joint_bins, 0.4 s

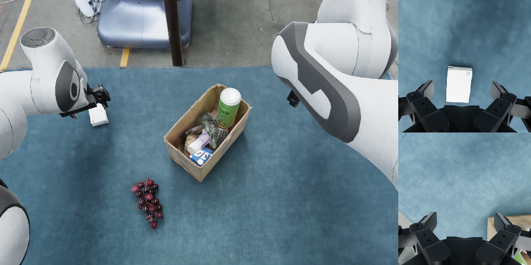R joints -5 18 2 -102 -4 120 86, 634 -290 246, -2 -5 -100, -75 66 -2, 85. L joints 2 34 4 -104 -2 137 119, 648 314 84, -1 2 -100, -38 92 2, 85. Camera 243 -35 885, 39 1 -92, 3 -100 0

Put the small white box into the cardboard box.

126 129 127 129 129 127 123 255 130 138 127 134 129 133 133 255
